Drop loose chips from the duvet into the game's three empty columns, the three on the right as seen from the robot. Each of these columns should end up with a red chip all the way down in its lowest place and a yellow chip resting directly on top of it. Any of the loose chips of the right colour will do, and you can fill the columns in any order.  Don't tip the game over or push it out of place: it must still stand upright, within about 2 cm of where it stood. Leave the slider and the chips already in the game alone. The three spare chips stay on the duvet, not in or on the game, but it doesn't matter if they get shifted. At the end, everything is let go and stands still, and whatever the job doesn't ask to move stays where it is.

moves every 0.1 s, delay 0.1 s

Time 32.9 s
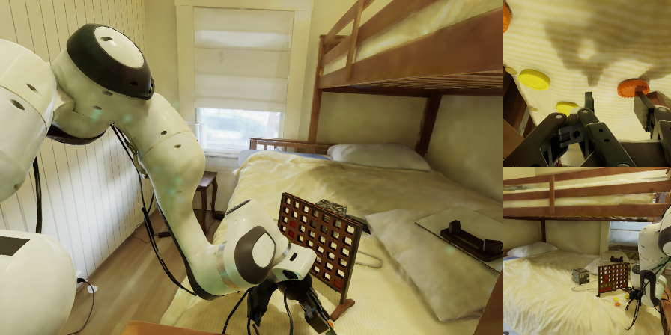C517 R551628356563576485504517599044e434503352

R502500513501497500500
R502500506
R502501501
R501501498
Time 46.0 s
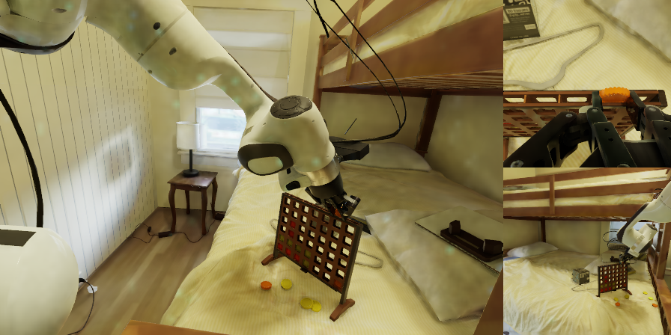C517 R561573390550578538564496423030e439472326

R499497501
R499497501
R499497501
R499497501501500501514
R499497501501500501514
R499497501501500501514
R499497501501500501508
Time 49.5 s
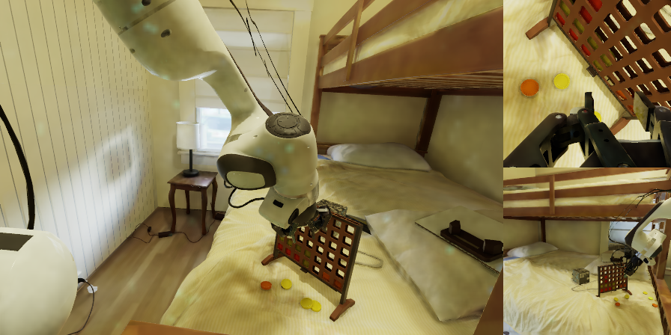C517 R537589384525587543596471503044e444464312

R510547503487476491500
R510549503487475491500
R510550503488475491500
R510550504488475492500
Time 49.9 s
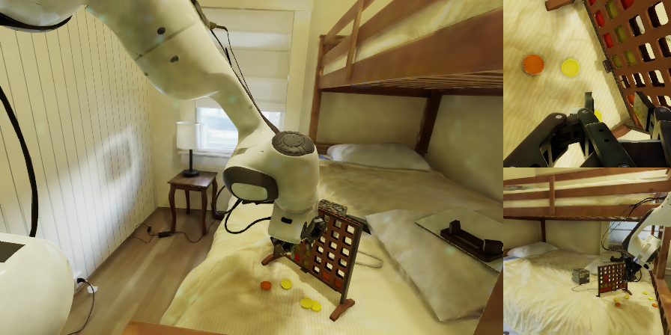C517 R536600384521590539590467529044e445470321

R510550504488476492500
R510550505488476492500
R509551506489476492500
R508549508489476493500
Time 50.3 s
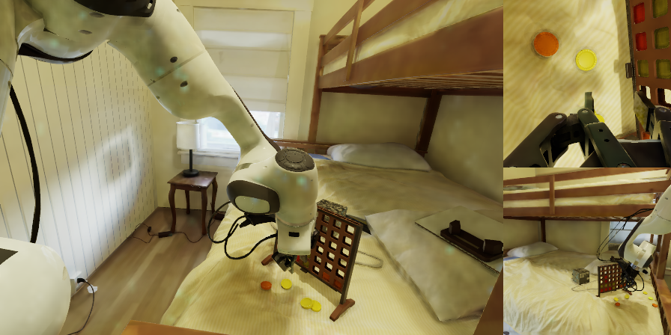C517 R535611385517593533577467554044e445476331

R507546508490479494500
R507540507492482494500
R507535507493485495500
R506529506494487496500
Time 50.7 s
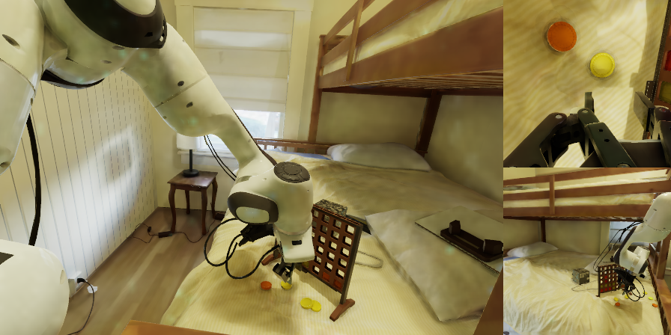C517 R534621387516595528563469571044e445483338

R507525506495489497500
R506522505496491497500
R506521504496491498500
R505521503496492498500
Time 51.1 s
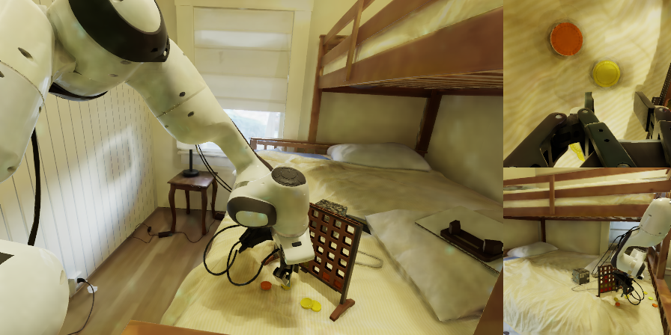C517 R534625390516595526556470577044e445487341

R505522502496492498500
R505520501496493498500
R506518499497495498500
R507516498498496499500
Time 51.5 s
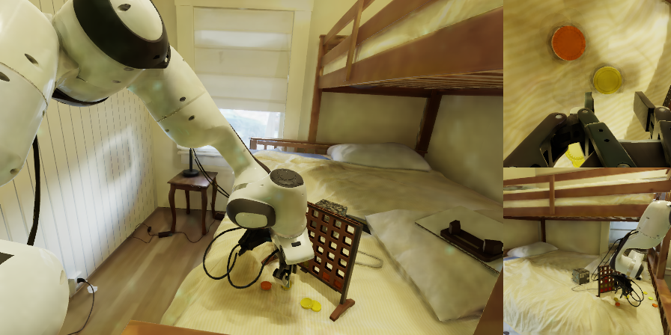C517 R533627391515596524551471581044e445489343

R507514497498497499500
R507513497499497499500
R507513497
R506512498
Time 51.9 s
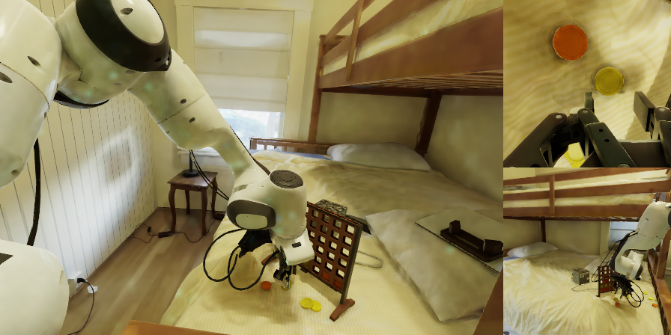C517 R533628391515596524549472582044e445490343

R505508499
R503504501
R501501502
R499499502
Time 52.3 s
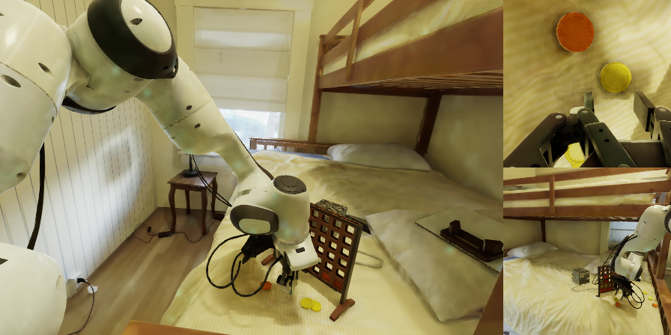C517 R535631390515596523548473583044e447492345

R499498501
R499498500
R499498499
R499498499
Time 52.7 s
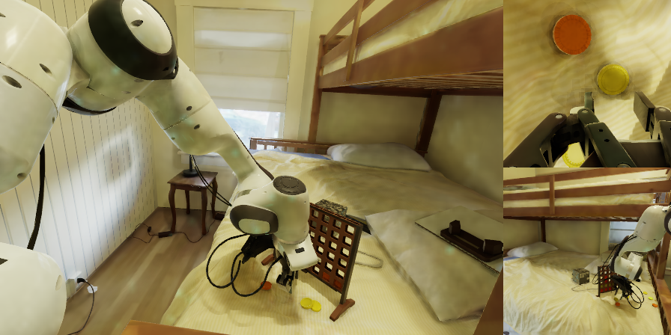C517 R535631391515596524548472583044e446492345

R499498499
R499498499
R499498499
R499498499
R496494499498499499500
R493490500496497498500
R484479501490494495500
R476470500486491493500
R467467500482490491500
R462468500481489490500
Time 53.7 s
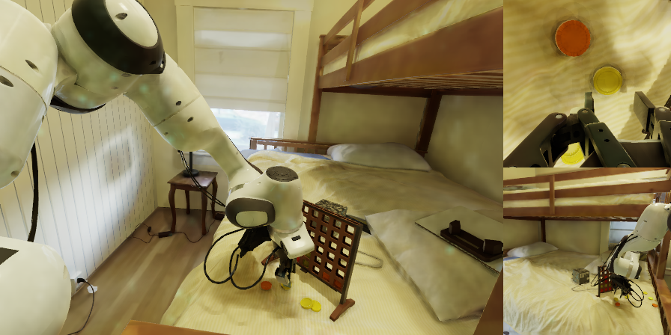C517 R533626392519597517540477589044e440491345

R461479497480489490500
R463490495479489490500
R470504491478489490500
R480513489478490489500
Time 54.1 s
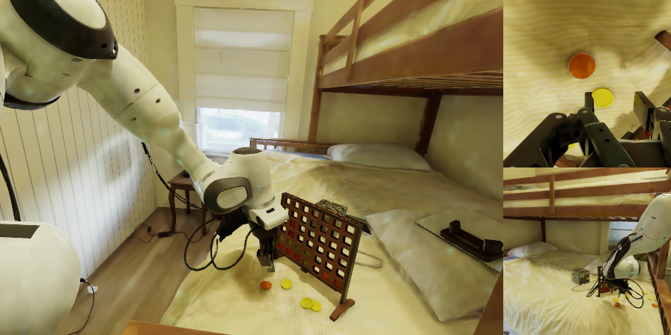C517 R520619395527596504524489597044e423490343

R492513489482493490500
R502515488485496491500
R508514489488498493500
R510513491490498494500
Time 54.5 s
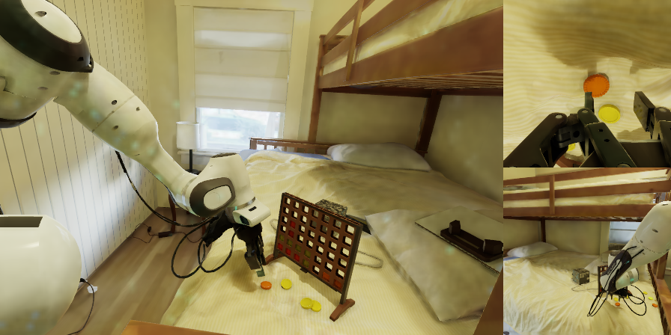C517 R514624394534594494513502599044e413496344

R509512494491499495500
R506511496492499496500
R504512498493499496500
R503512498493499497500
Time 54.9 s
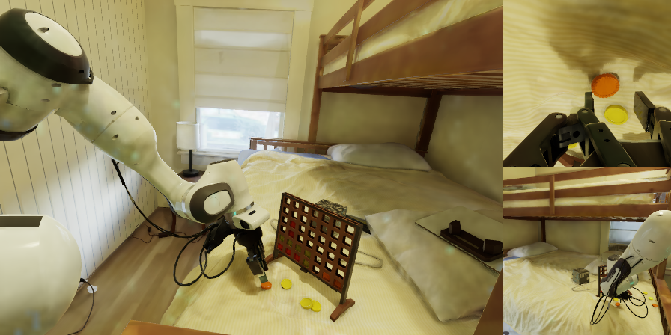C517 R516627392538592490510507599044e411501347

R503512498493500497500
R503510498494500497500
R503507498495501497500
R503505498496502498500
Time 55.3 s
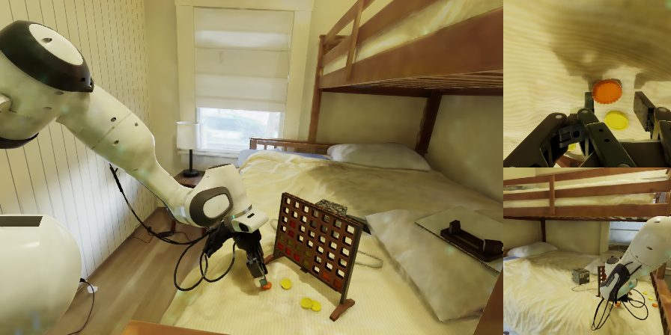C517 R516629392540591487507510599044e410504348

R503503499497502498500
R502502499497502499500
R502501499497502499500
R501501499498502499500
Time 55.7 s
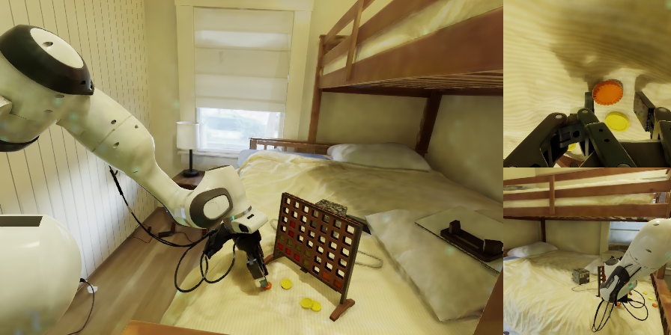C517 R516630392541590486507512599044e410505348

R502501499
R502500499
R502499499
R502499499
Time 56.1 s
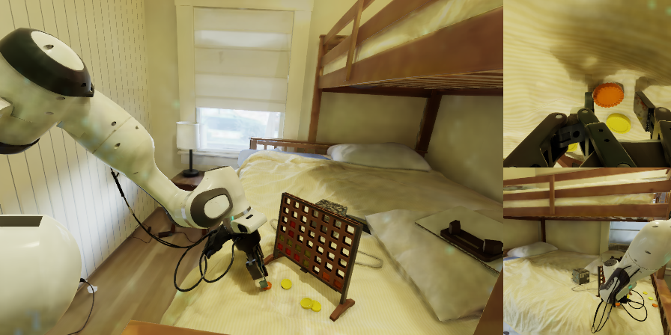C517 R516631392542590484509513599044e409506349

R501498500
hold
hold
hold
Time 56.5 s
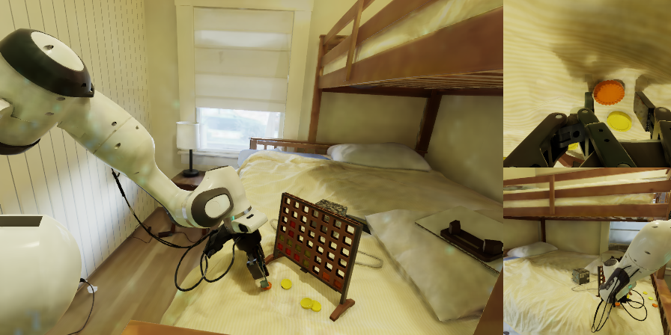C517 R517630391542589484509513599044e409506349

hold
R499500499499497500500
R498500498499494500500
R499503497499492499500
R499505497499491499500
R499508496500492499500
R500510496500494499500
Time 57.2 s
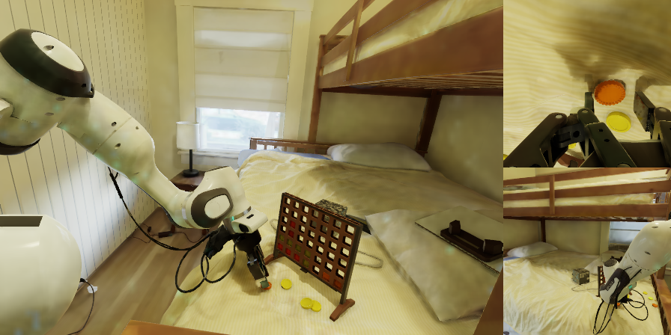C517 R517631391543589484505515599044e409506349

R501508497501495499500
R503506499501496499500
R503504499501496499500
R503503500501496500500
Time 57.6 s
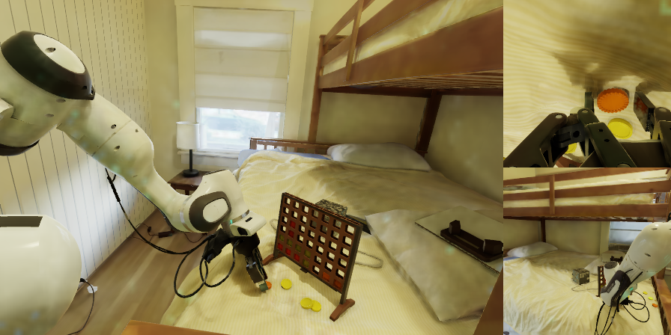C517 R516632390543589484504516599044e409507349

R503502500501496500500
R503502500501496500500
R502502500502497500500
hold
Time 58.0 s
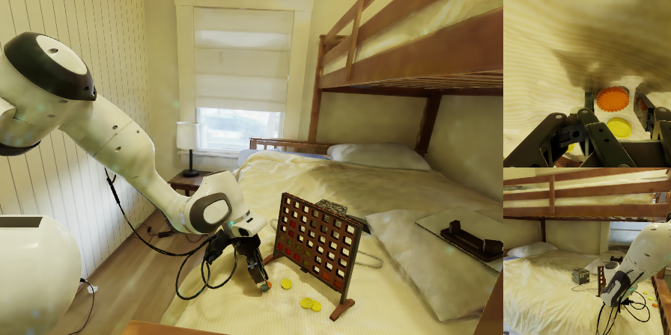C517 R517633390544589485501516599044e410507349

R498500500
R496499500
R495499500
R496499500
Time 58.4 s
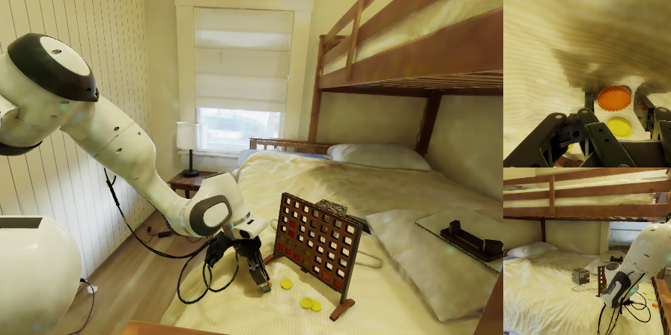C517 R518633390545588486500515599044e411507349

R497499501
hold
hold
hold
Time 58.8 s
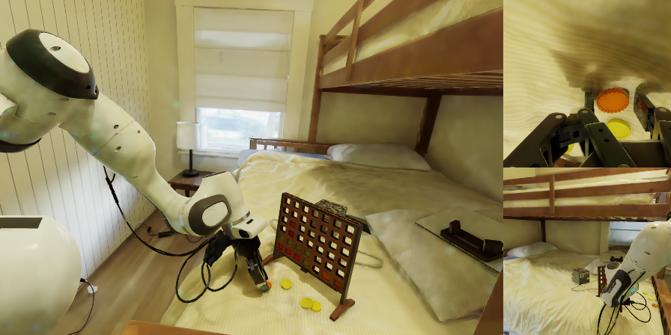C517 R517633390544589487500514599044e411506349

hold
hold
R501501499499500499460
R501501500499500499460
R501501500499500499460
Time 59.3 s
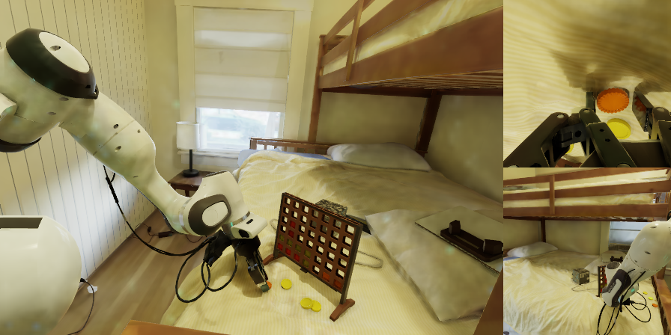C517 R516633390544589487500514599036e411506349

R501501500499500499468
R501501500499500499470
R501501500499500499470
R501500500499500499470
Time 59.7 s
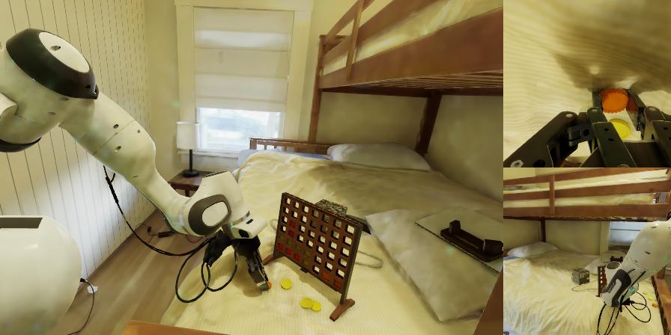C517 R517633390544589487500514599030e411506349

hold
hold
hold
hold
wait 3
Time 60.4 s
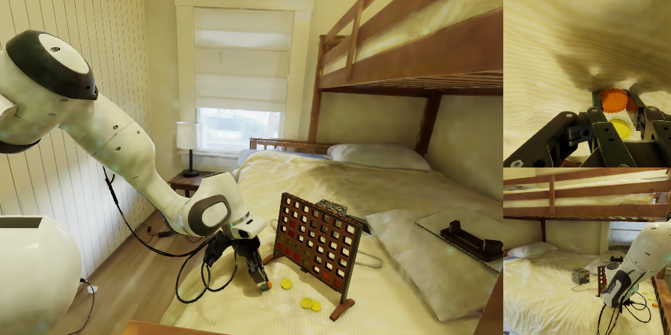C517 R517633390544589487500515599030e410506349

hold
R499494500501502501490
R498489500502504501490
R498477502507509502490
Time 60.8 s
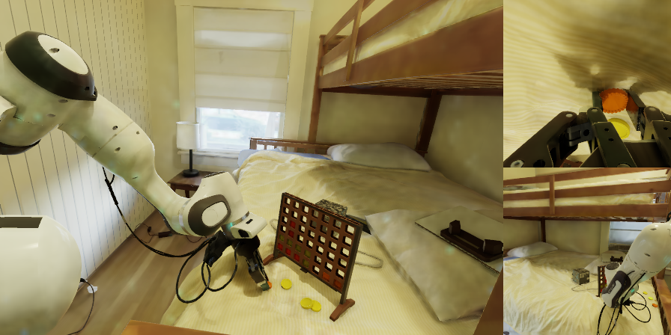C517 R517633391545589487500515599030e410506349

R497467503511513504490
R496462503516517506490
R495461500519519508490
R495464497521521510490
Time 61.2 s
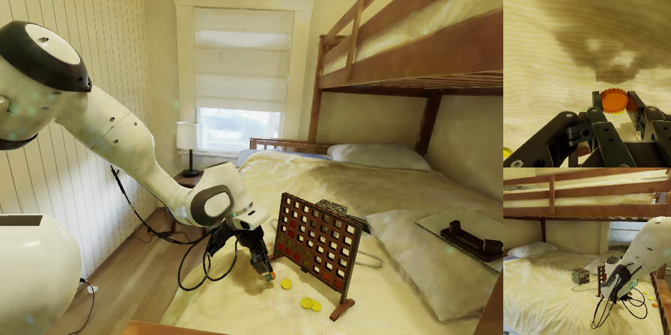C517 R519625393545589490511506599030e410503347

R494466496521522510490
R495468496522522510490
R495470496522522510490
R495471496522521510490
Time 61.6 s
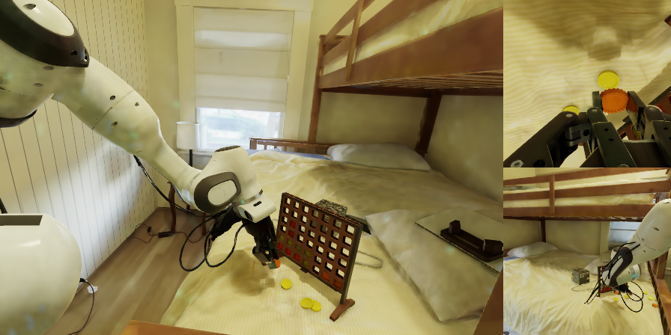C517 R522615393539592498530489595030e413494343

R497470497522521509490
R498470497523521509490
R499469498523522508490
R500470498523522507490e518464470
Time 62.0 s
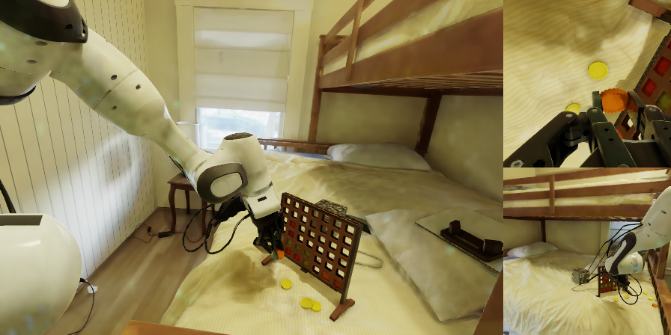C517 R524607393534594508550475583030e417486338

R501470497523522507490
R501470497523522506490
R502470496522522506490
R502470496522522506490
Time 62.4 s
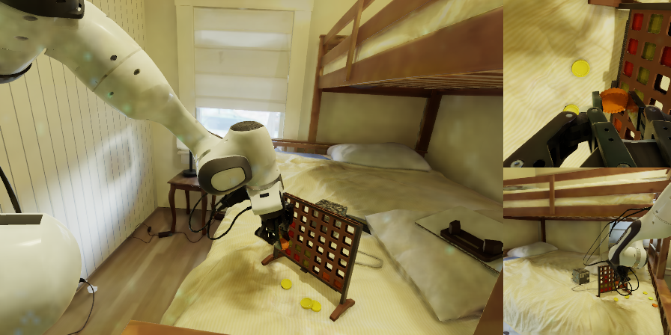C517 R526598394532593520567463565030e421479333

R502470496522522507490
R503471496523522507490
R503471496523522507490
R504472495522522507490
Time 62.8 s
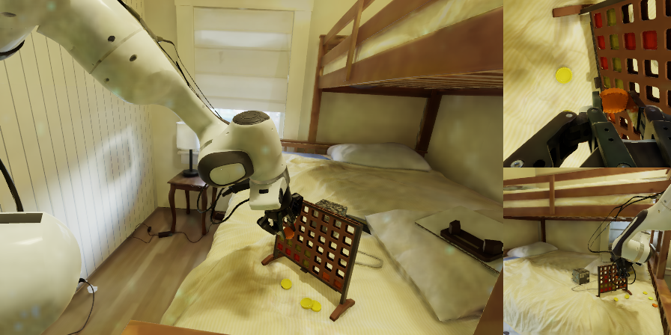C517 R529590394534589531579456542030e424474327

R504472495522522507490
R504473494522522507490
R505473494522522507490
R506474494521522507490
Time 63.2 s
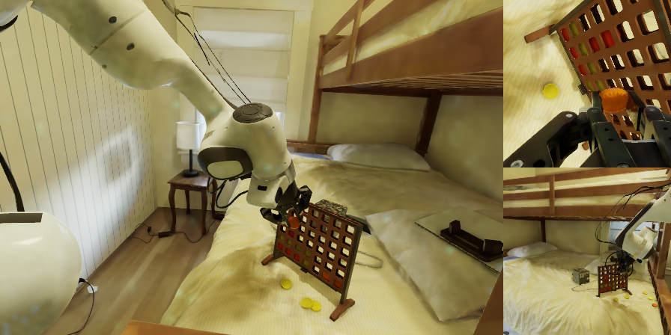C517 R533582395537584541587454515030e428469321

R507474494521522506490
R509474496521522506490
R510474497520521505490
R512475497520521505490
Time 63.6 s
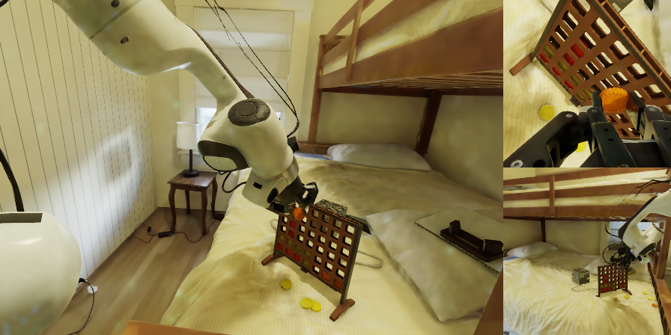C517 R535575395542577548590459487030e432466316

R515475496519521505490
R518477494518521505490
R519479494518521505490
R521485496517521505490
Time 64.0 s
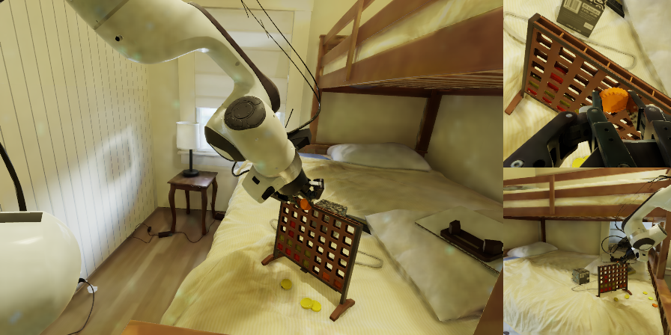C517 R540568396549569554587469461030e433465315

R524490498517521504490
R527497500516520504490
R528503500514519503490
R528507498512518503490
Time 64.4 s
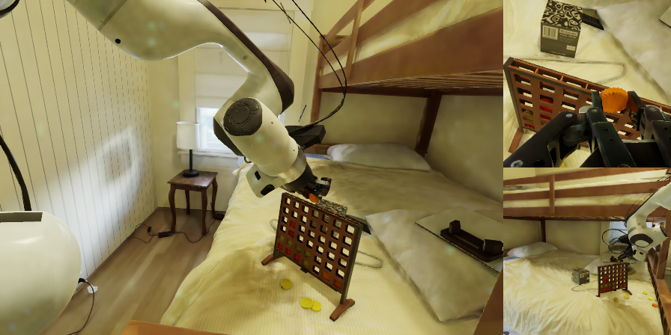C517 R546564397555561557579482442030e431467318

R524511498509516503490
R519513498507513503490
R515514498506511503490
R514514497506510503490
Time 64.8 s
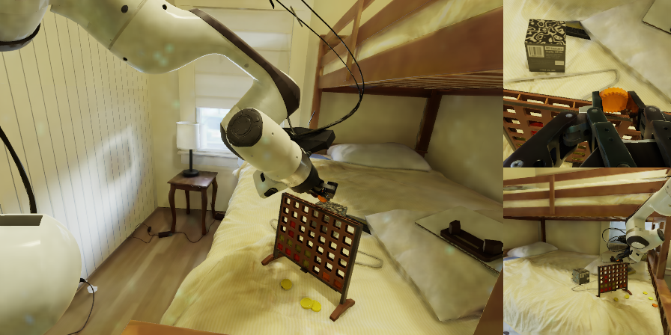C517 R551564398561557556572490432030e429472325

R513514496506510503490
R513514496505510503490
R512513496505509503490
R509512495503507503490
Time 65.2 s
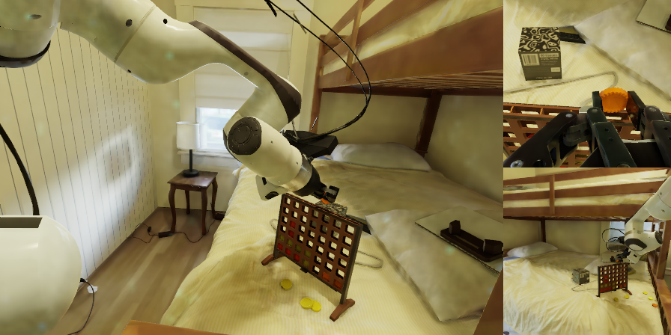C517 R554566399564554555568494427030e427475329

R507510494502505503490
R505509494502505503490
R504508494502504503490e503503504
R504508493502504503490
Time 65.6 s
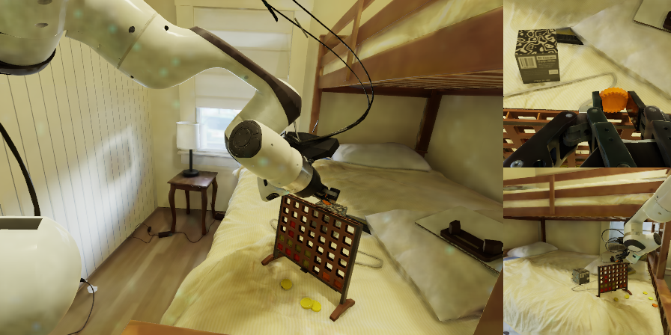C517 R555567400565554554566495425030e427477331

R503507494501503502490
R502506495
R500504497
hold
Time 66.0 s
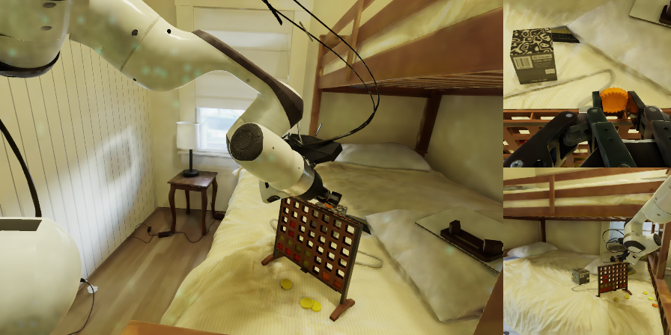C517 R556568398565554553564497423030e428477332

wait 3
R498502500
R498503499500501499490
R498505499
R498507499
